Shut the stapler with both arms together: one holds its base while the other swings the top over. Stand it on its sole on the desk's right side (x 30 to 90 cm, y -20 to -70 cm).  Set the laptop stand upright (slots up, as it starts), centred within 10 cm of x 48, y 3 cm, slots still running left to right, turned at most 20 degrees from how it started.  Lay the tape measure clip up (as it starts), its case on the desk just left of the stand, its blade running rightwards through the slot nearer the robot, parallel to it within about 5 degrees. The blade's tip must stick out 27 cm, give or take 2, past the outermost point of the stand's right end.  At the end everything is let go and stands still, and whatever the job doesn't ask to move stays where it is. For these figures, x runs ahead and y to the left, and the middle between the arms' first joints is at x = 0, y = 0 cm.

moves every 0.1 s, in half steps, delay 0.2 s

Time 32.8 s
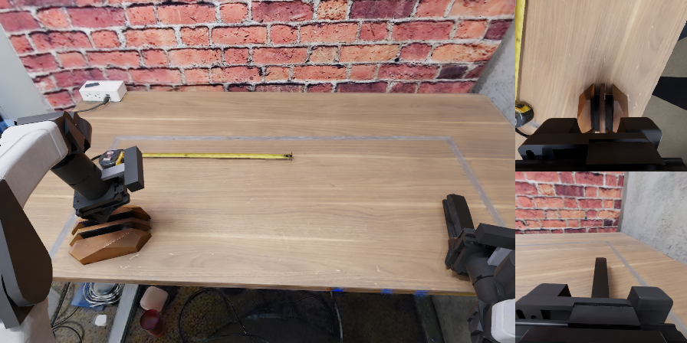C546 R611653342526521594596499474034 L414640350514598513530508405020

R500500500500500500525 L490534495492504500500
R500500500500500500524 L492550497487504498500
R500502497 L494566497483504497500
R499504496 L499576499480504496500
R499504496 L500576497480502496500
R493476484506502497500 L500556497486502497500
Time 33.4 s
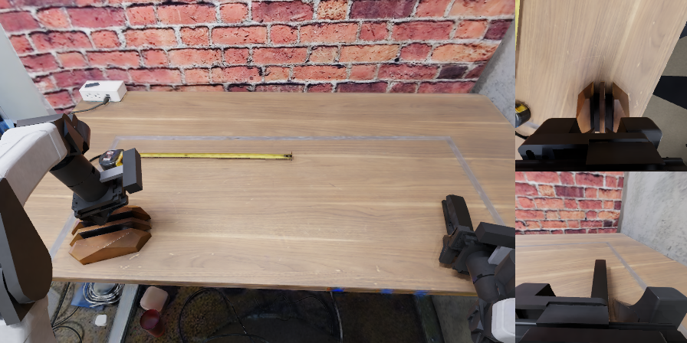C546 R611653343526520594596498474059 L413644349515598509530505405020

R491448473512502495500 L500538500490502498500
R487424463514502492500 L499530501493502498500
R487412460519504491500 L499530501493502498500
R477420461503496494500 L500532500492502500500
R469438461486490499500 L500532500492502500500
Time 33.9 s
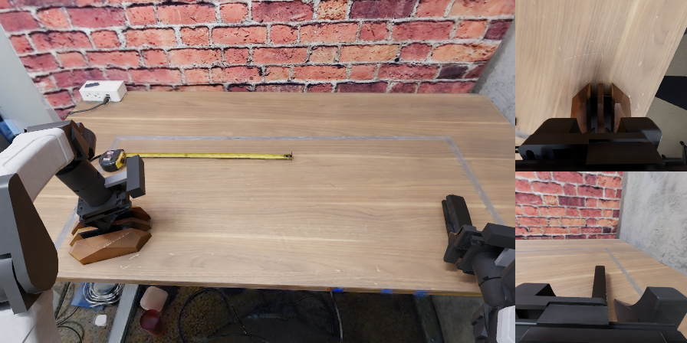C546 R611642340528511596596496473059 L413647349516599507530502405020

R462432465480482499500 L500528497493502498500
R460420474479476498500 L500518497
R462408486479472495500 L500506500
R466394493483472494500
R466396493485470492500
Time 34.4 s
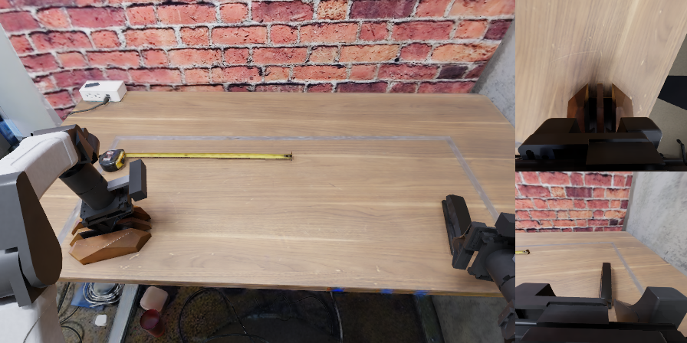C546 R603634330516535592599498483059 L413650349516599504529499404020

R462406492480470494500
R475432499490478493500
R477434502495480491500
R472444493487480495500
R470444495487480495500
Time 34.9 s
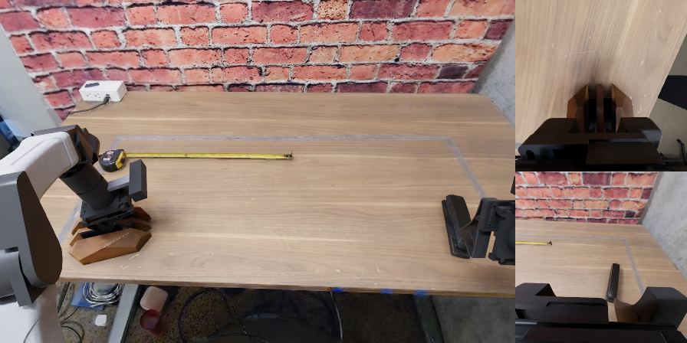C546 R598620327503550586600498498059 L413651349516599503529498404020

R479450506497484494500
R481464506496486496500
R479480498492488500500
R479480501492488500500
R481476504493488498500
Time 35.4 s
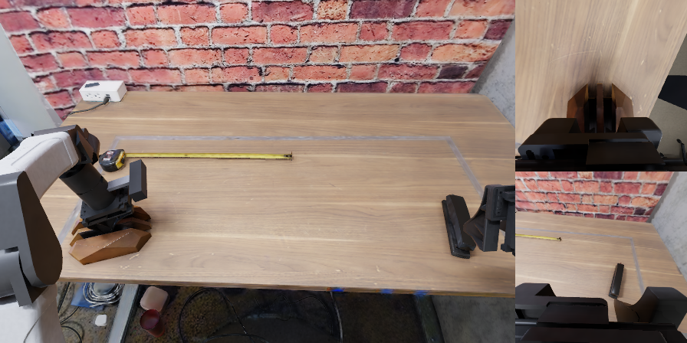C546 R595612325496558581600498506059 L413651349516599503529498404020

R481478504493490498500
R483480502494490500500
R483482502494490500500
R486484502496492498500
R488488505499492499500
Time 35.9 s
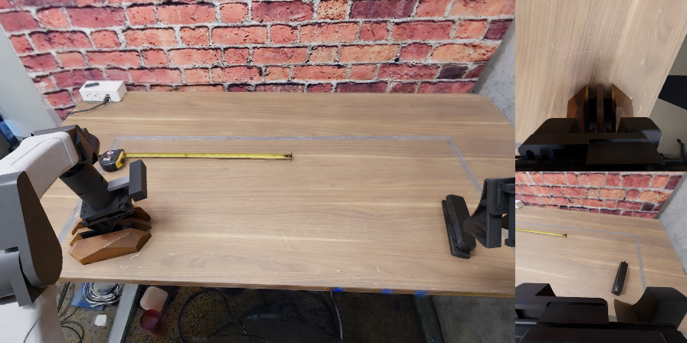C546 R593609324492563578599499511059 L413650349516599503529498404020

R488494505
R490496504
R490498504
R490498504
R493498504
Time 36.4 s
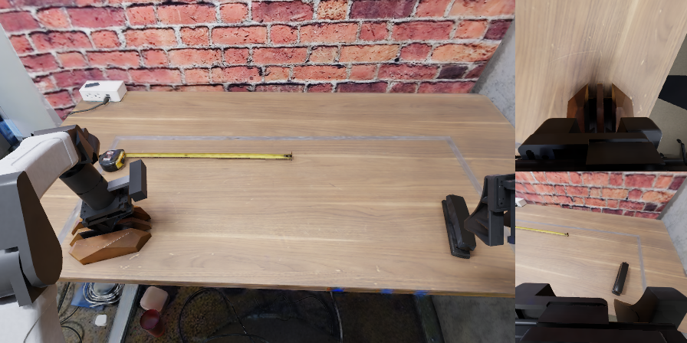C546 R592608324491563577599498513059 L413650349516599503529498404020

R496498501
hold
hold
hold
L500500500500500500480
L500500500500500500480
